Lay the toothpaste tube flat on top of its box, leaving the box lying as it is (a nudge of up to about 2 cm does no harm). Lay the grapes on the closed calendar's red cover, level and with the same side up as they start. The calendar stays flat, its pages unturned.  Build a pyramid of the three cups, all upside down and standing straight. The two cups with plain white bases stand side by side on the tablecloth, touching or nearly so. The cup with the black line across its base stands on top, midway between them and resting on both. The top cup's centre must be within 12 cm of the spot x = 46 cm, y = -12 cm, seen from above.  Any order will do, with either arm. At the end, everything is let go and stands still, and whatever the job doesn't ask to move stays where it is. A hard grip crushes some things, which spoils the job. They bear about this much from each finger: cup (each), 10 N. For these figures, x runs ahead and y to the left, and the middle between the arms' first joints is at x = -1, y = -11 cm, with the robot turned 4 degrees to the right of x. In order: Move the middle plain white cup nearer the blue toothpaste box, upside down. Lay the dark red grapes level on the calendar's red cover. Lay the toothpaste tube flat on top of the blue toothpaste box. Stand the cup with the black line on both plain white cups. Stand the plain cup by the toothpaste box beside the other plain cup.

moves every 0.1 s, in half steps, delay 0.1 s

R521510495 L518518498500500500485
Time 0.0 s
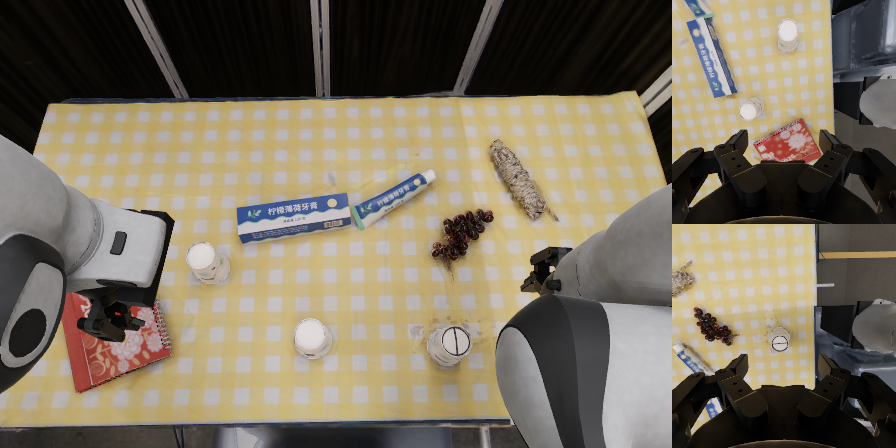C568 R561645274500600496494496400085e553557159 L438642285502600501491501400085e428558166

R541518492 L536534494500500500485
R560526488502500501500 L551548495500500500488
R557524489 L550546497
R555524488504500500500 L548544498
R557524489 L549546495
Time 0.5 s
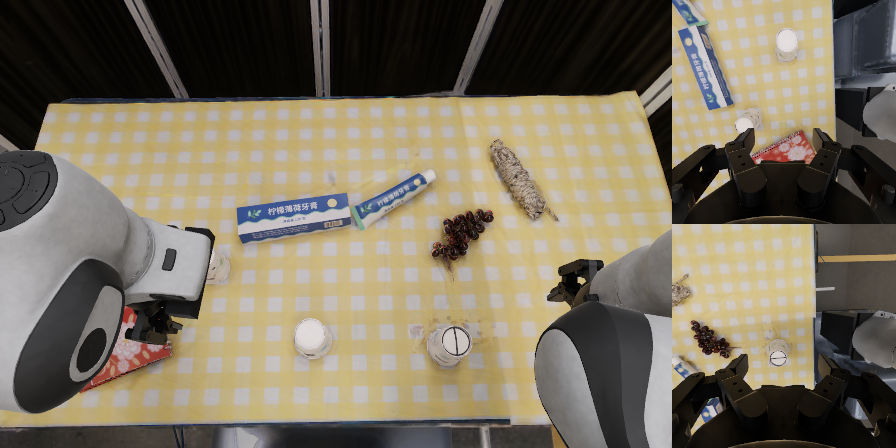C568 R574651271500600497494497400085e553557159 L449652283502600501491501400070e428557169

R558526487 L549548495
R557524489502498501500 L548546496
R557524491 L548546496
R557526489 L549546495499500502500
R534516493 L549546495
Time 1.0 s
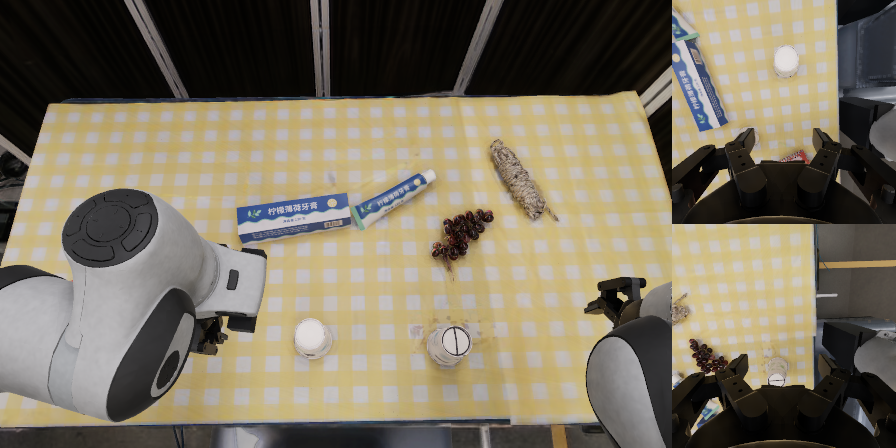C568 R589657268500600499494499400085e553557160 L462664281501600501490501400070e429554176

R510504502 L550544497
R497498503 L550546497
L549546495
L549546495
L548546496
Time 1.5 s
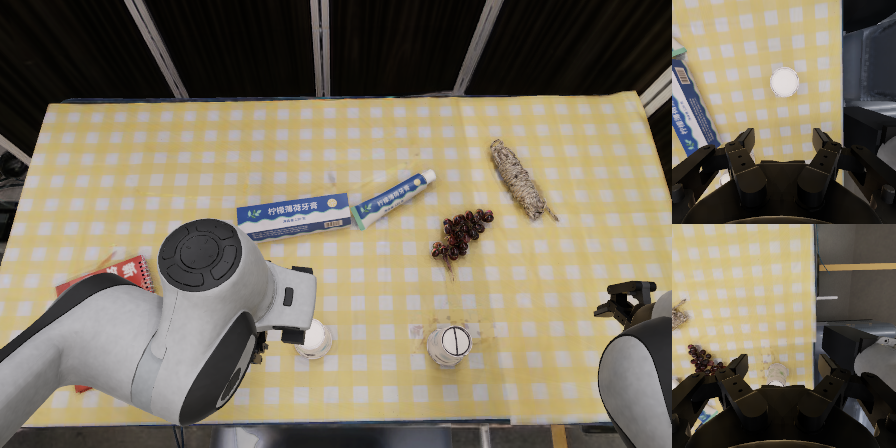C568 R590658268500600499495499400085e553556161 L474676280501600500490501400070e433551187

L546542498
L539536497
L530526498
L517514500
L515512499499500502500
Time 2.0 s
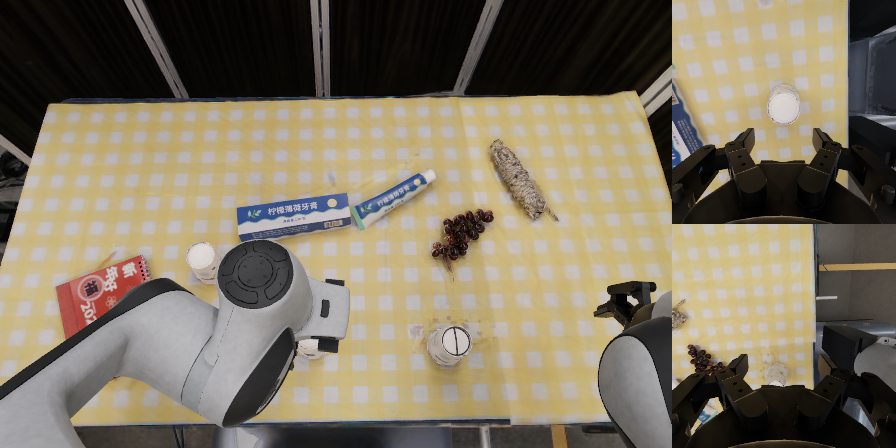C568 R590658268500600499495499400085e553556161 L483685279501600500490500400070e437550198

L515512499
L518516498
L515514501
L510510502
L513510500
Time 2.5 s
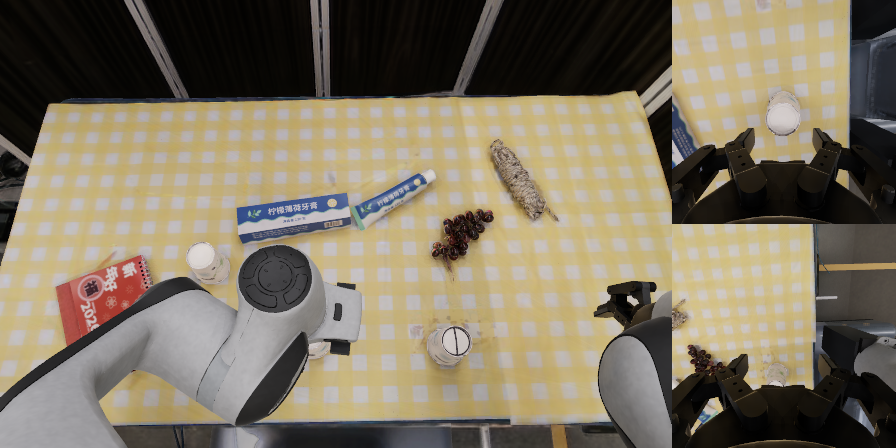C568 R590658268500600499495499400085e553556161 L486687278500600500491500400070e439550202

L513512500
L511512500
L506506500
hold
hold
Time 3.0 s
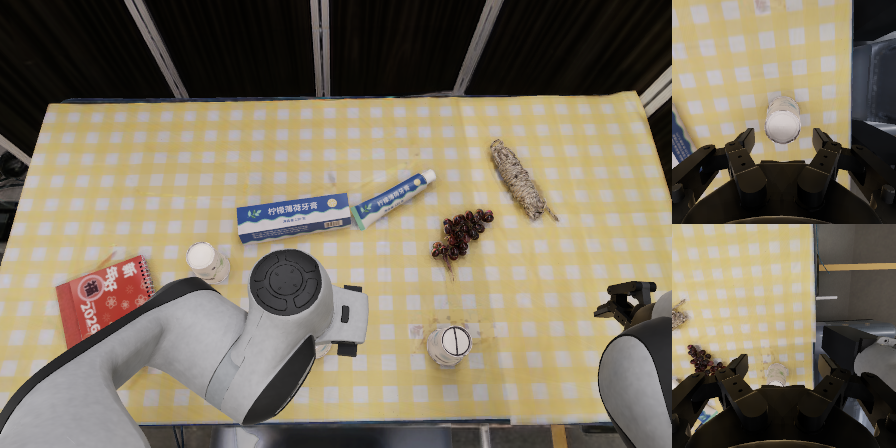C568 R590658268500600499495499400085e553556161 L488689278500600500491500400070e440550206

hold
L501522503
L501544503
L501558503
L501552503
L501534503
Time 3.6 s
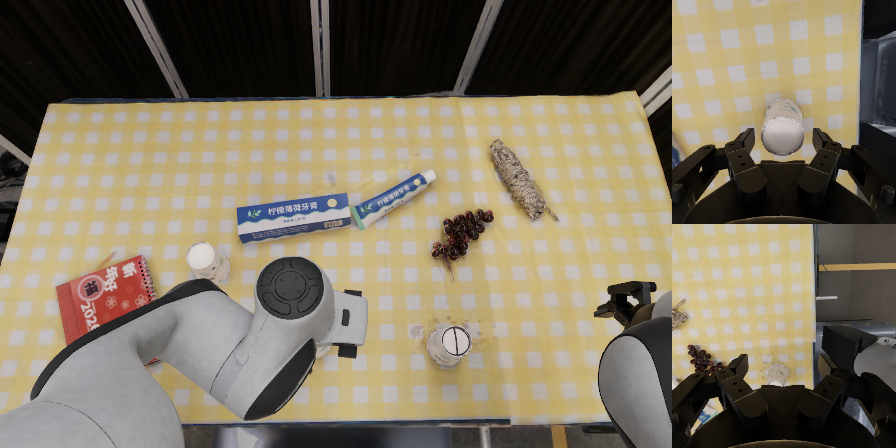C568 R590658268500600499495499400085e553556161 L488699278500600500491500400070e442551214

L501528503
L501516503
L499510502
L499504502500500500486
L500504500500500500486
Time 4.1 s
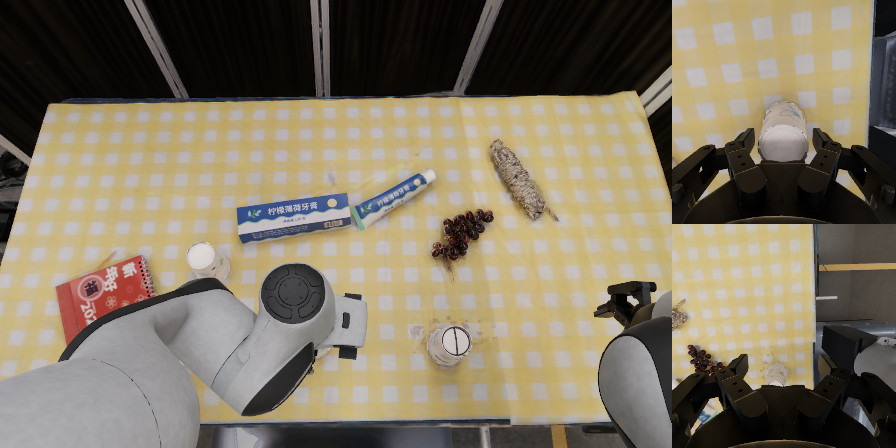C568 R590658268500600499495499400085e553556161 L488703278500600500490500400067e444553220

L500502500500500500489
hold
L500482500
L500464500
L500442500
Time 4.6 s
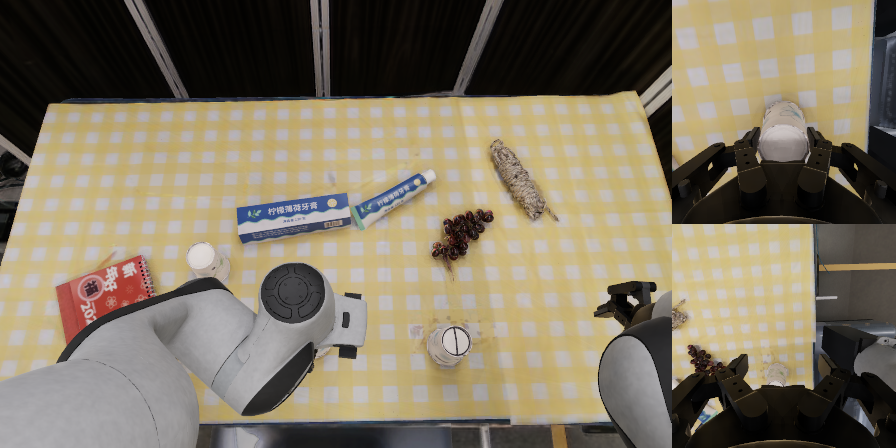C568 R590658268500600499495499400085e553556161 L488700279500600500491500400056e443552217

L501436496
L500462496
L499490497
L498506499
hold
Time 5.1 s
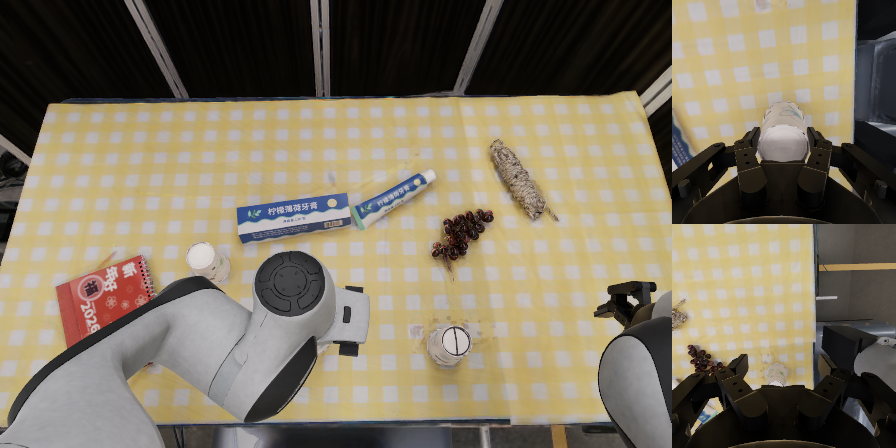C568 R590658268500600499495499400085e553556161 L488692278500600500491500400056e441550207

hold
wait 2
L502504522
L504508546
L506516564
L506522564
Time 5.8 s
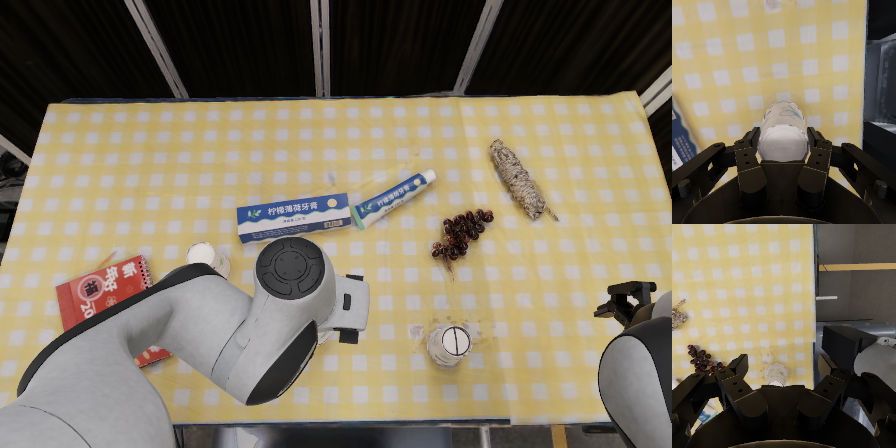C568 R590658268500600499495499400085e553556161 L488693286500600500490500400056e442552214

L508528554
L506534547
L503536531
L504532518
L502520507
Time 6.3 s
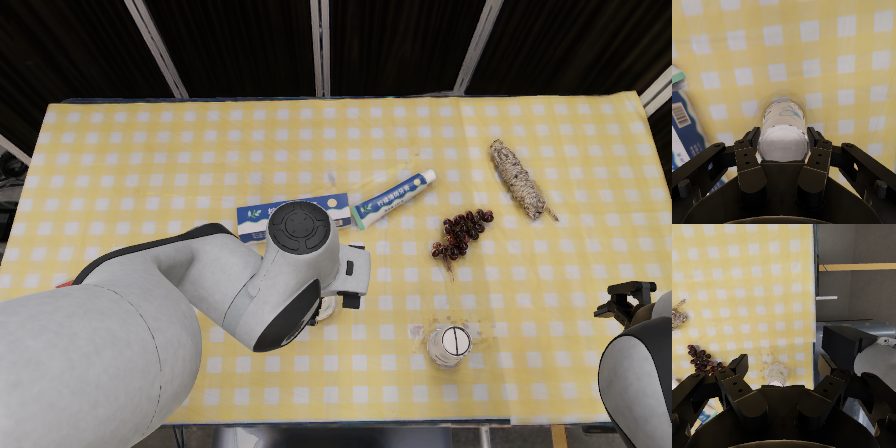C568 R590658268500600499495499400085e553556161 L489701296500600500490500400056e444555229

L503516503
L501510503
L504508501
L501502503500500500514
L502502501500500500514
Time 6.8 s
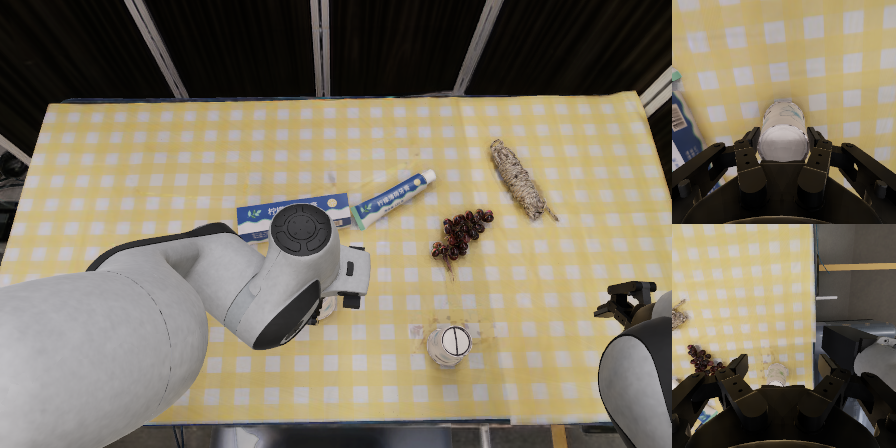C568 R590658268500600499495499400085e553556161 L490702296500600500490500400059e444556230

L502484501500500500511
L502468501
L502444501
L503438499
L517444506
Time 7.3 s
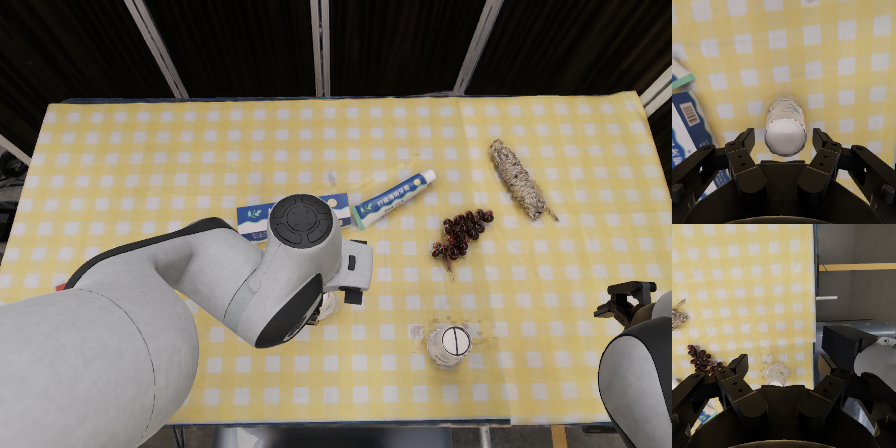C568 R590658268500600499495499400085e553556161 L490693297500600500490500400070e443554226

L531452514498498499500
L547468522498490499515
L553482524500484500515
L559498526500484500512
L558504528499484502500
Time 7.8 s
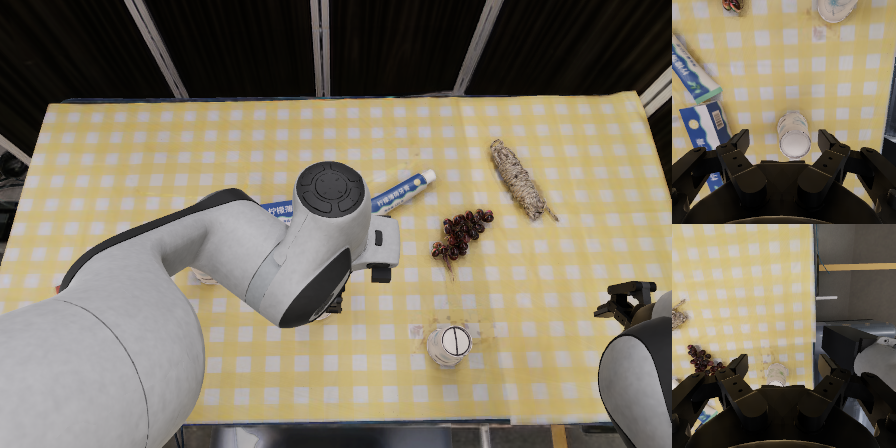C568 R590658268500600499495499400085e553556161 L502685302501600500500500400085e444554225

L557504531499484502500
L557506530499482502500
L557510530500482500500
L557510530500484500500
L557510530500484500500
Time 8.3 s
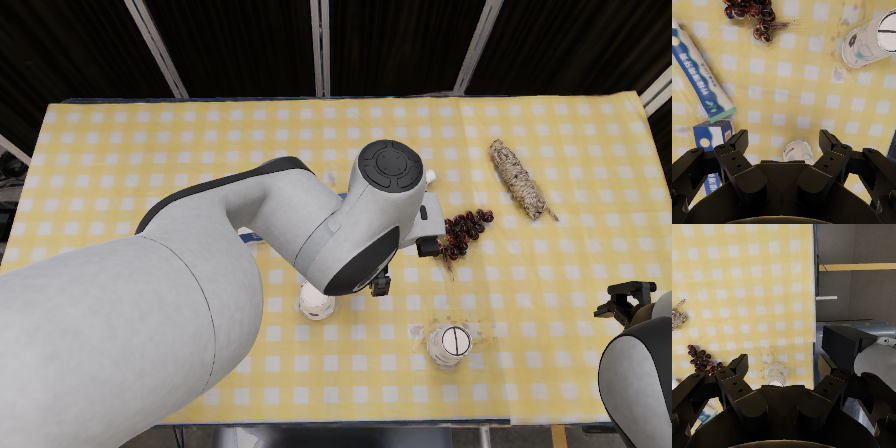C568 R590658268500600499495499400085e553556161 L517687310501600500516500401085e450560236

L557510530499482502500
L557510531499482502500
L557510531499484502500
L557510531500484500500
L557510530500482500500
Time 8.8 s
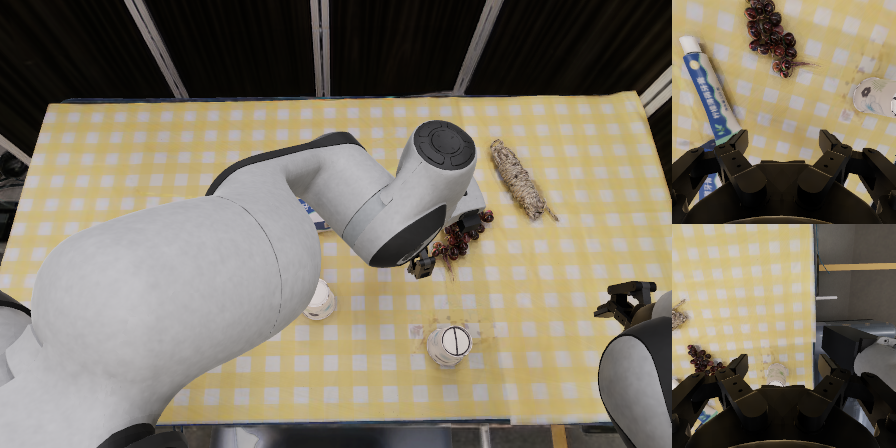C568 R590658268500600499495499400085e553556161 L532689317500600500532500405085e457568245

L557510530499482502500
L557510530499484502500
L557508530500484500500
L555510531500482500500
L555510531501482503500
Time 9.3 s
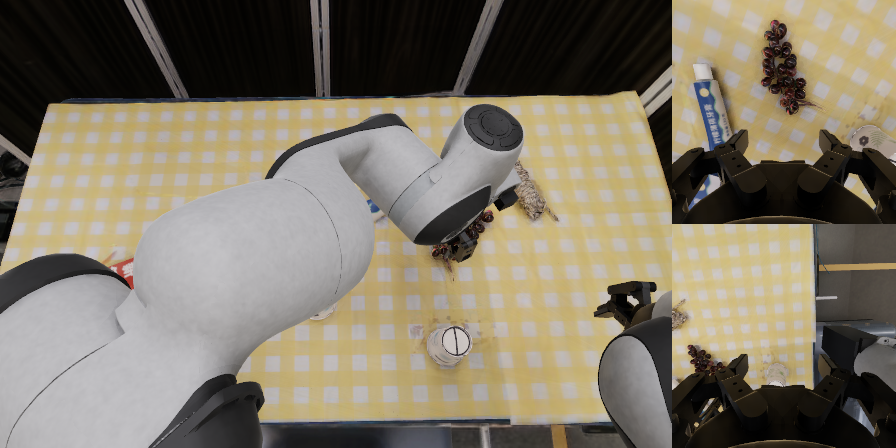C568 R590658268500600499495499400085e553556161 L547691324501600500547499412085e466578252

L559510530501484503500
L556510527499484502500
L544508525500486500500
L532506522500490500500
L517502511
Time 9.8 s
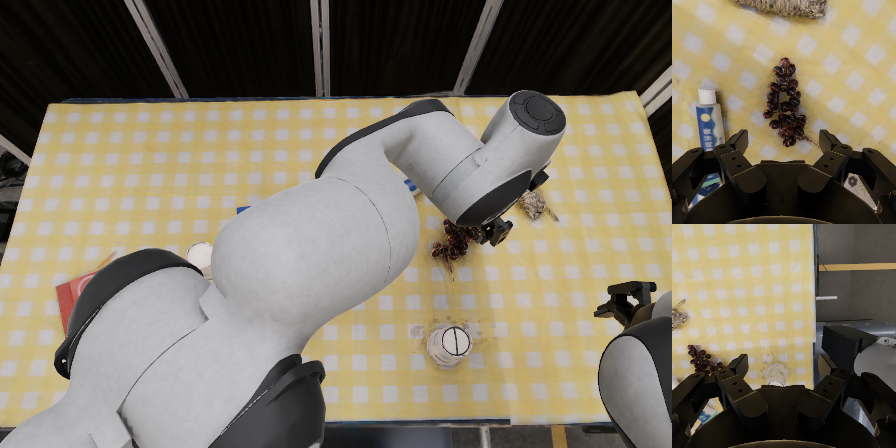C568 R590658268500600499495499400085e553556161 L559693331500600500558500419085e474588256

L516502508
L518502509500496500500
L520504509
L517506506
L512504507498498499500
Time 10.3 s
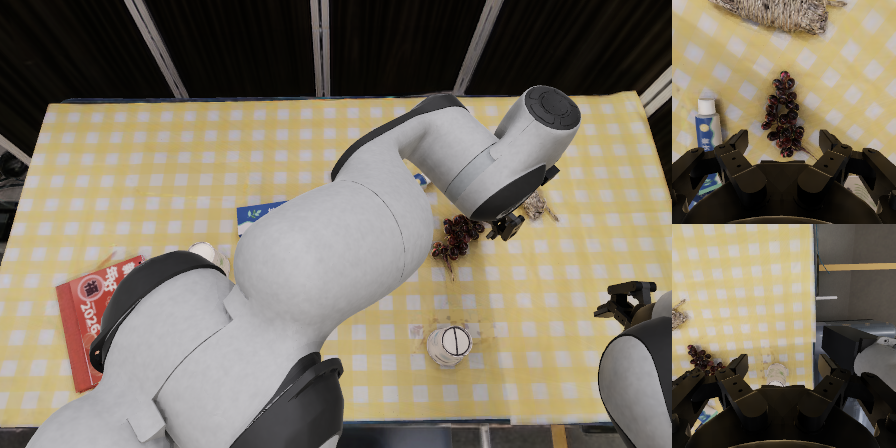C568 R590658268500600499495499400085e553556161 L563694332500600500559500420085e477593257

L512502509
L514502507500496500500
L513502505
L508502503
L501502503
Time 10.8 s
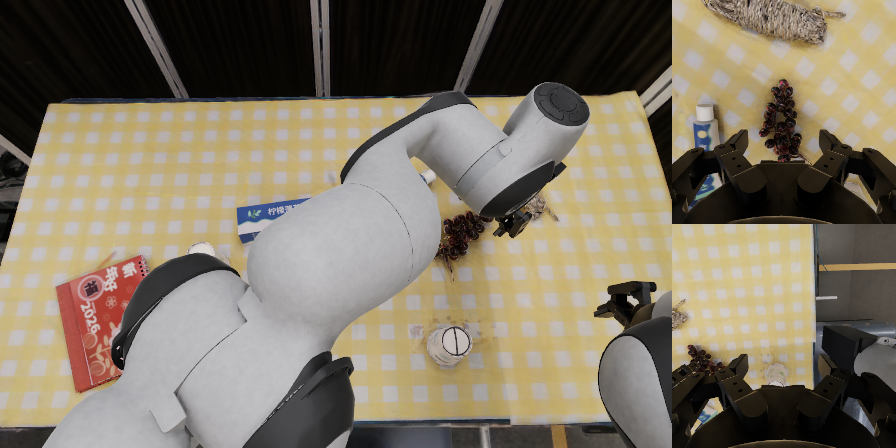C568 R590658268500600499495499400085e553556161 L566694334500600500561500421085e479597258

hold
hold
hold
L500524504
L501548509
L502564511
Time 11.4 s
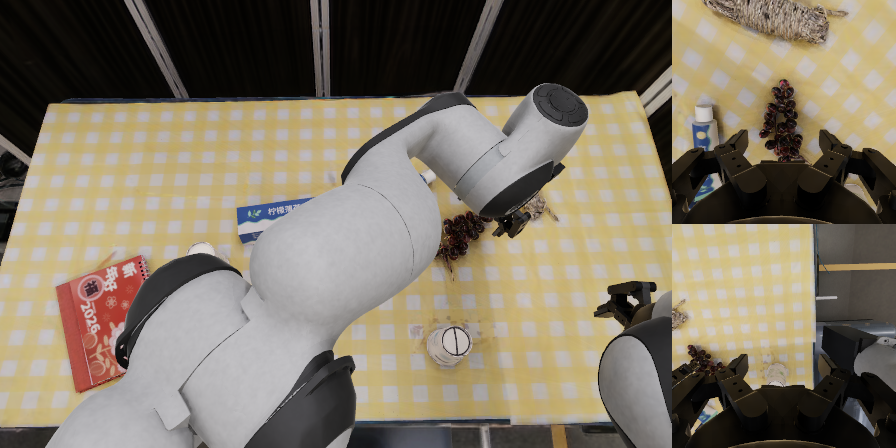C568 R590658268500600499495499400085e553556161 L566699334500600500561500421085e480599259

L503562510500498500500
L502550505
L502548505
L500540504
L500530504
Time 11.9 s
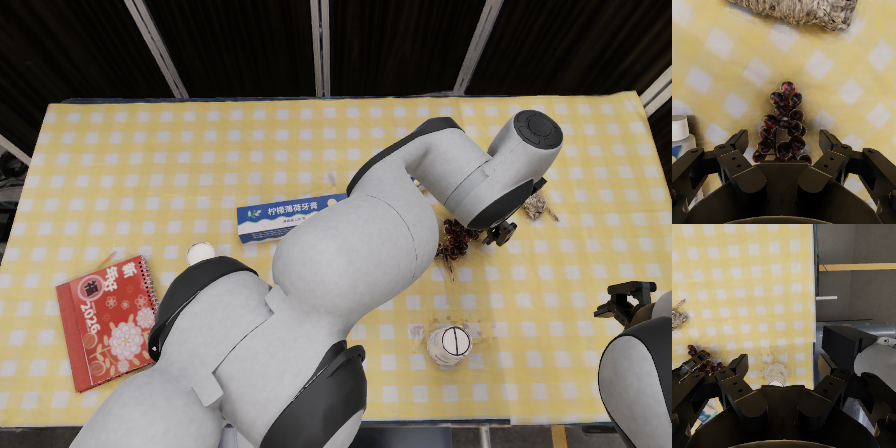C568 R590658268500600499495499400085e553556161 L566713335500600499562500422085e482607261

L501512503502500501460
L502504501502500501460
L502500501501498498460
L499502502501498498460
L497504501500500500460
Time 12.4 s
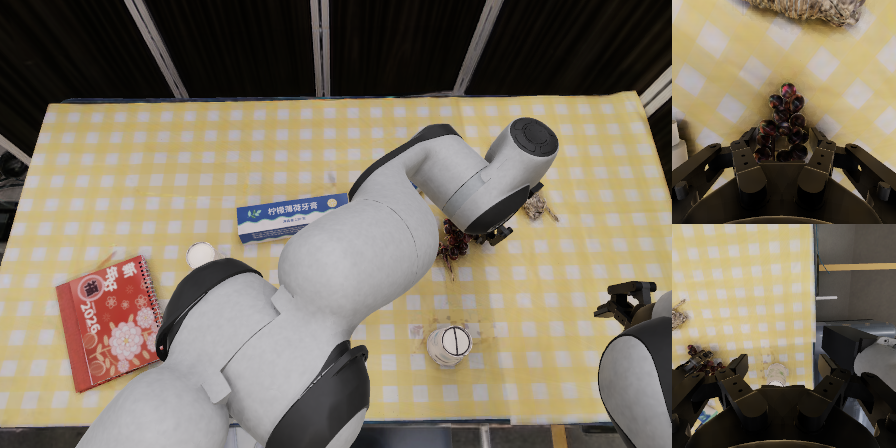C568 R590658268500600499495499400085e553556161 L566715336500600500563500422052e483609261

L496506499499502502460
L499490497500500500460
L498470499500500500460
L496442499500500500460
L492424497
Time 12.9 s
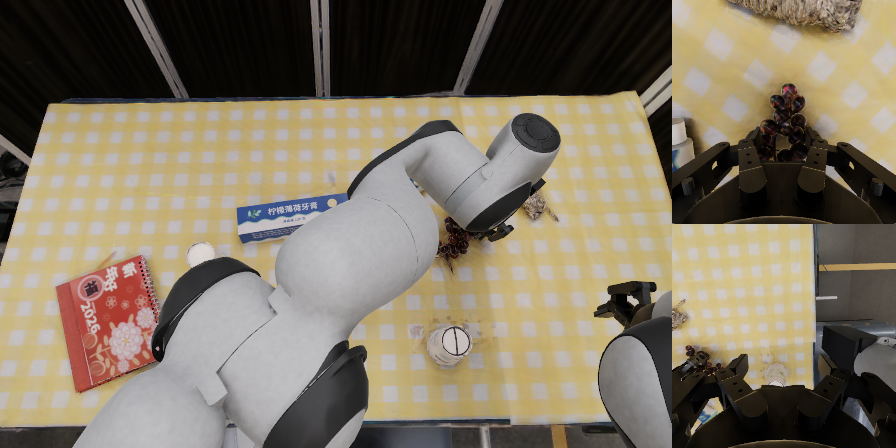C568 R590658268500600499495499400085e553556161 L566709336500600500562500422050e482605260

L493436495
L477448492
L462454488498498499490
L459454489
L455466488500494500490
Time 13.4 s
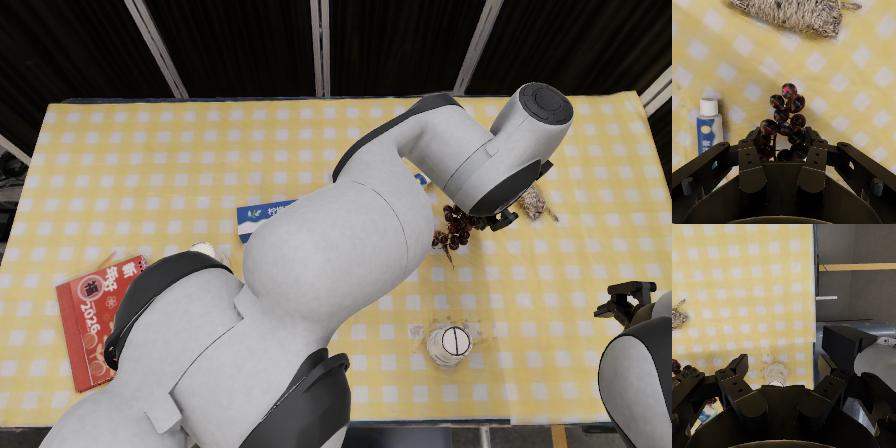C568 R590658268500600499495499400085e553556161 L559693335500600500563500423050e476593257

L449484481500492500490
L437494479501490498490
L434490482501488498490
R486508520503498499473 L437494481500488500490
R473518539503498499473 L441498481500488500490
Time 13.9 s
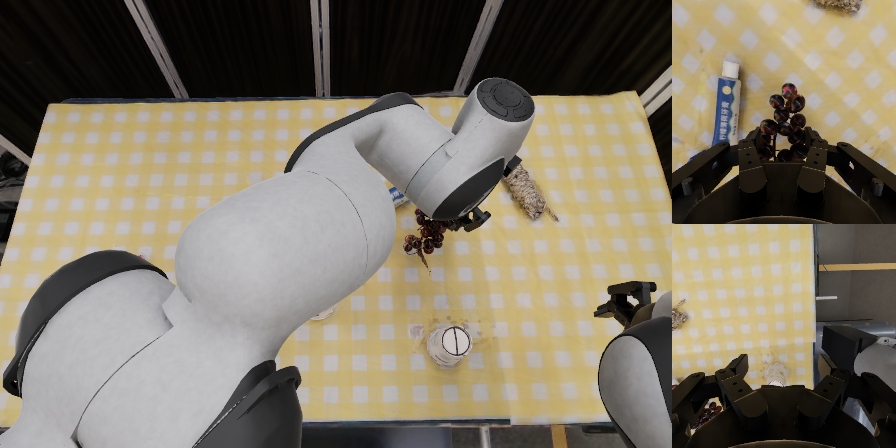C568 R590658269500600500495500400081e554555164 L545690331499600499571500429050e468579253

R460526551500494500477 L439498482501488498490
R462526552497492501486 L434498482501488498490
R465520553500490500500 L435498480501488498490
R465522553500490500500 L439498480502488501490
R462524552502490501500 L439498482502488501490
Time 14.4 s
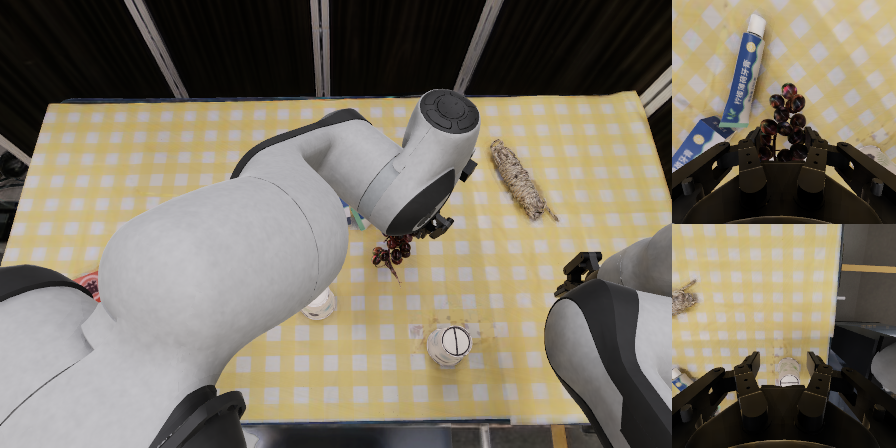C568 R580664282501600500503499400058e557552177 L528690326500600500578500438050e461570247

R464522553501490503500 L439498482500488500490
R464522551499490502500 L436498483501488498490
R464522551500490500500 L436498483501488498490
R464524553500490500500 L439498482501488498490
R462522552500490500500 L439498480500488500490
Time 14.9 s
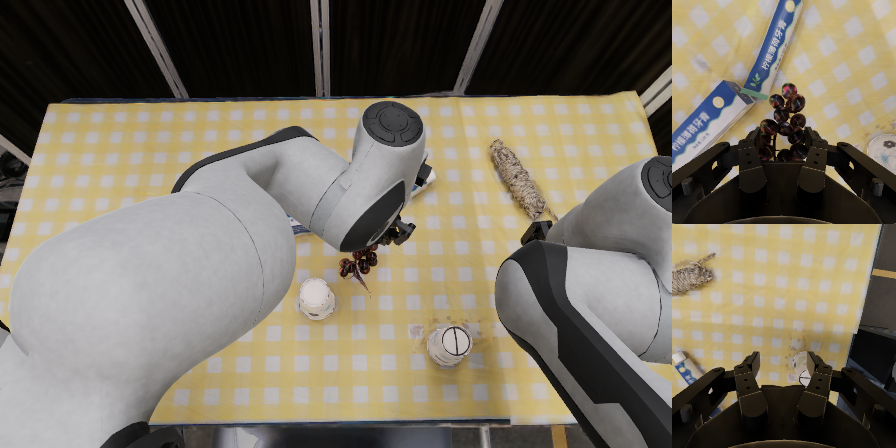C568 R571671296501600500513500401058e558550193 L512690322500600499585500447050e454564241

R466522552499490502500 L439498482500488500490
R465522553501490503500 L439498482501488498490
R464524551502490501500 L438498484501488498490
R464522553500490500500 L437500481502488501490
R462522552500490500500 L439498482502488501490
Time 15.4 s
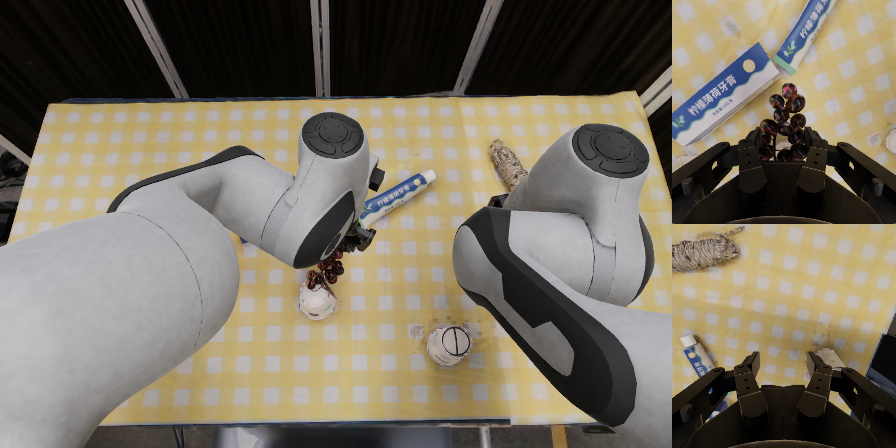C568 R562677309501600500523500403058e557552209 L495690318500600499590500457050e448559235

R464522553499490502500 L439498482501488498490
R464522551499490502500 L436498483501488498490
R464522551500490500500 L436498483500490500490
R464522553500490500500 L441498481500490500490
R464524551500488500500 L440498482500488500490
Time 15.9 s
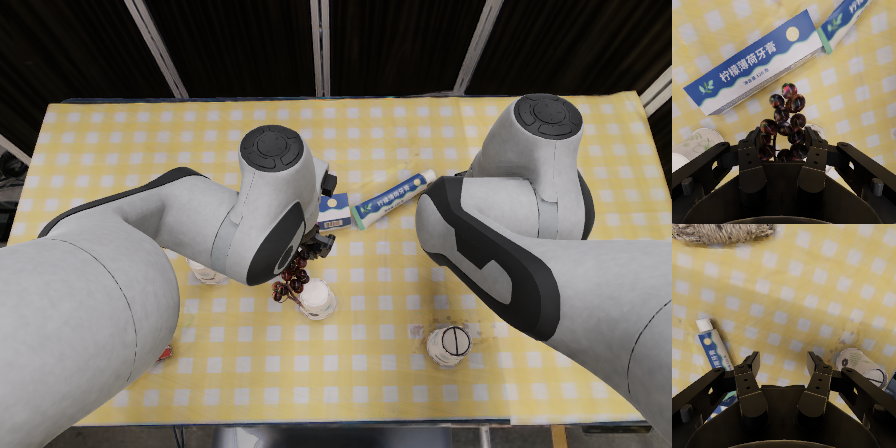C568 R552683323501600500532499405058e554556224 L479689314500600499595500468050e442555229

R465522553500488500500 L436498483503488499490
R465520553500490500500 L437498481503488499490
R464520551500490500500 L439498480500488500490
R464522551500490500500 L439498482500488500490
R466522552500490500500 L438498484500490500490
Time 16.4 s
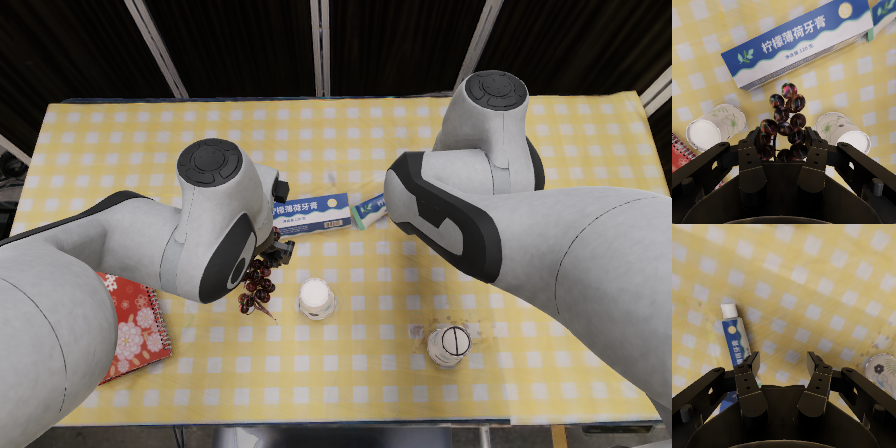C568 R543690336501600500542500409058e552563237 L462689310500600499598500479050e437553222

R466522552500490500500 L437498481502490501490
R464522551500490500500 L439498482502488501490
R464522551500490500500 L438498484500488500490
R464522553498492499500 L438498484500488500490
R465520553 L438498484500488500490
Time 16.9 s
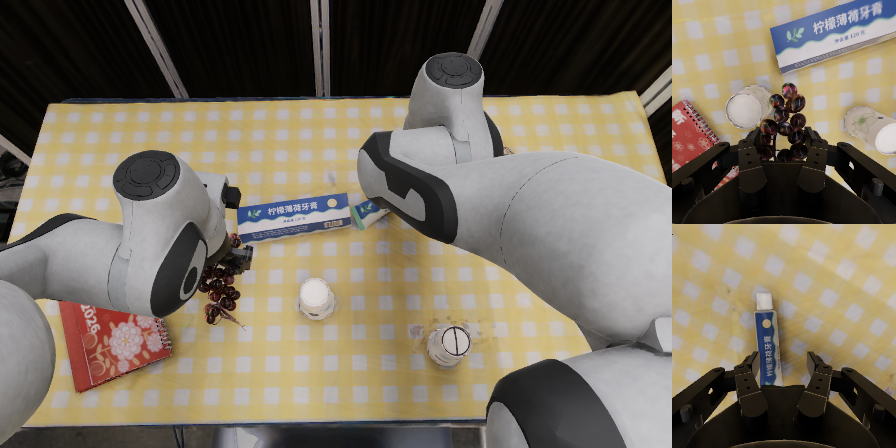C568 R534696349501600500550500413058e549571248 L446689306500600499600500491050e433551217

R479510533 L439498482502490501490
R495500509 L439498482502490501490
R504494495 L437498481500488500490
R501494496 L439498482500488500490
L438498484500490500490
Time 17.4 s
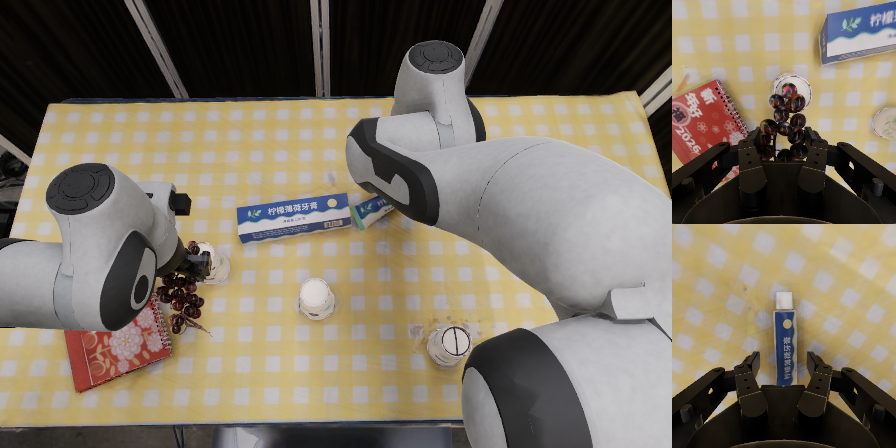C568 R531698354501600500550499413058e547576252 L429689301500600499600500502050e429550212

L439498482502490501490
L439500482502488501490
L439500482500488500490
L438500484500490500490
L438498484500490500490
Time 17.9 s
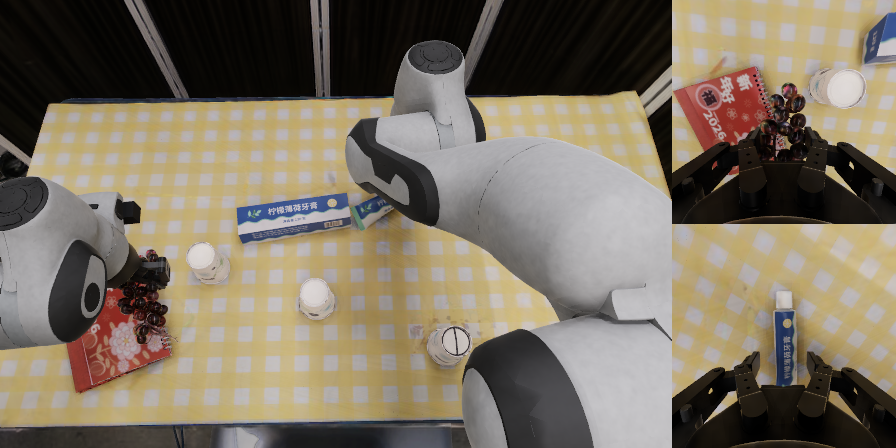C568 R531698353501600500550499413058e547576252 L413689297500600499599500513050e426550210

L439502482500488500490
L440506482500488500490
L466504489
L470510493502498501490
L472514494500496500490
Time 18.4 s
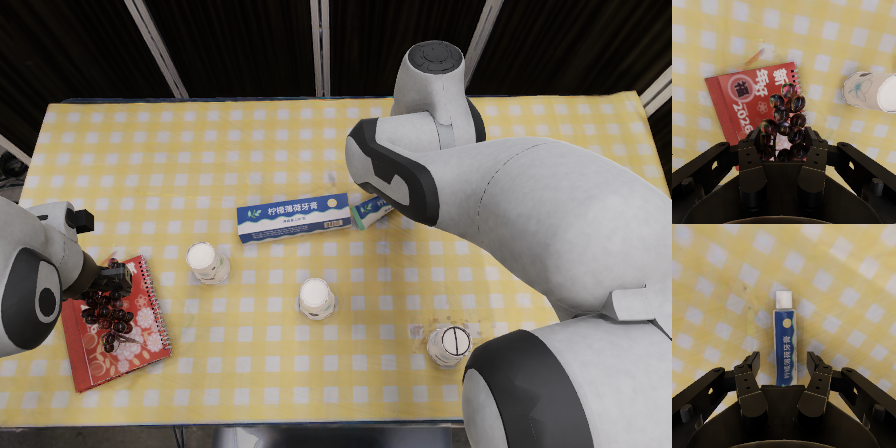C568 R531698353501600500550499413058e547576252 L401689294500600500598500521050e425550209

L461516490
L477508494
L492510499502498501490
L494516498
L491520497
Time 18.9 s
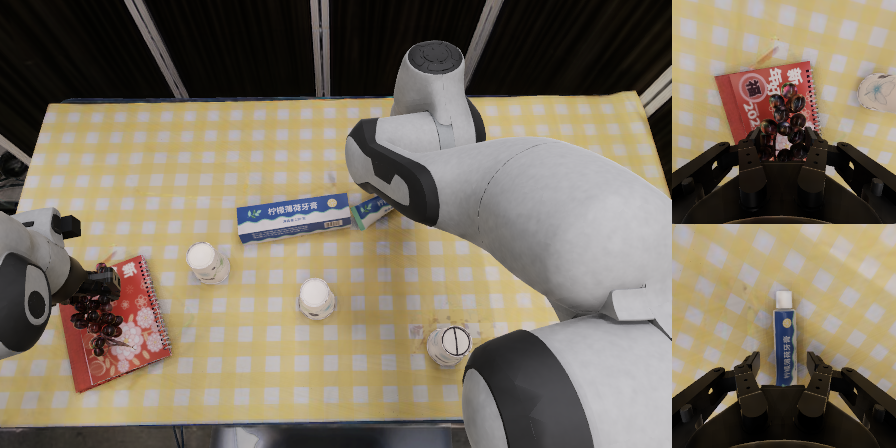C568 R531698353501600500550499413058e547576252 L395693292500600500597500524050e424551212

L490516498
L492512499
L492512499
L490514498
L492510499
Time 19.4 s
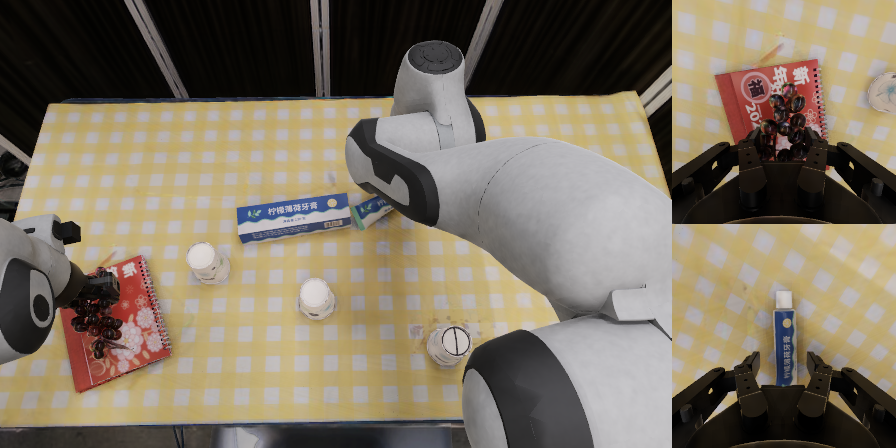C568 R531698353501600500550499413058e547576252 L392696292500600500597500524050e423551216

L497504501
hold
hold
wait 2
R502520501499496502500 L497522503
R504538500 L491544507
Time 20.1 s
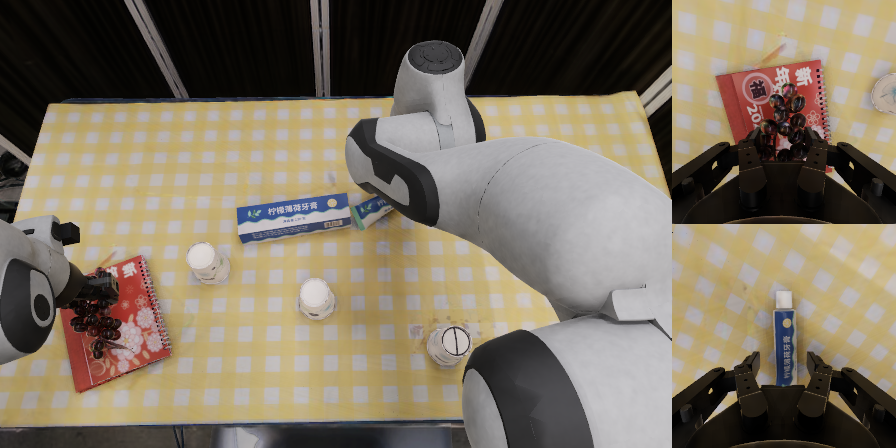C568 R531698353501600499551499414058e547577253 L392697292500600500597500524050e423552220

R506556502502496501500 L488560509
R503556503 L495556509
R501546503 L500538506
R500540504 L499528504
R500530504 L495518502
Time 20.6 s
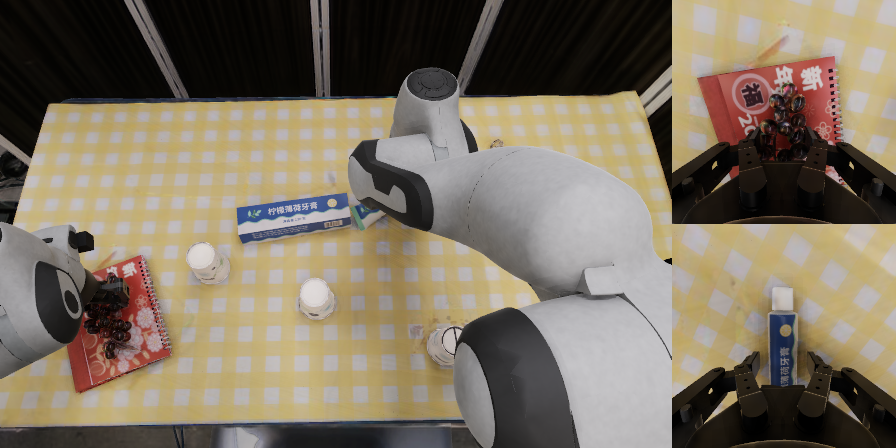C568 R532711353500600500552500415058e548581257 L391710293500600500597500524050e423556232

R500524504 L497516501
R500512504500498500460 L499508502
R500506504500500500460 L497508501
R500502504500500500460 L498506499500498500527
R501504503500500500460 L498506499500498500527
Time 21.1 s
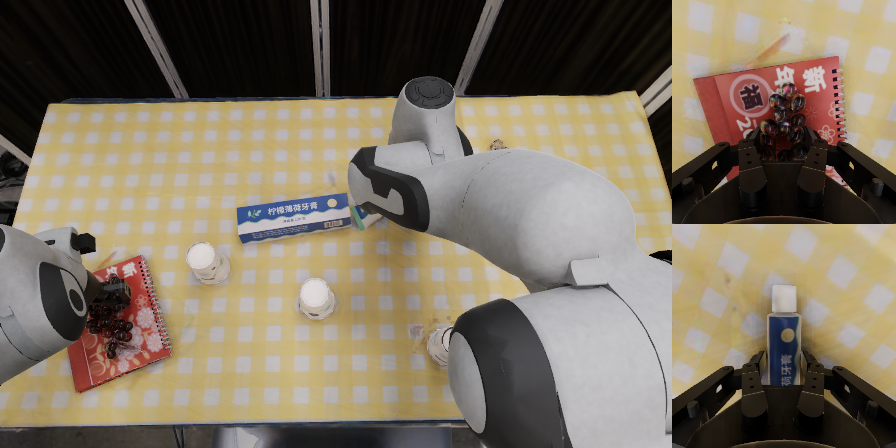C568 R532714353500600500553500415035e547583259 L391711293500600500597500524050e423557235

R501504503500500500465 L498506499500500500527
R501504503500500500466 L499504502500500500520
R501484503500500500467 L500482500500500500510
R501466503500500500467 L500462500
R502442501500500500467 L501440498
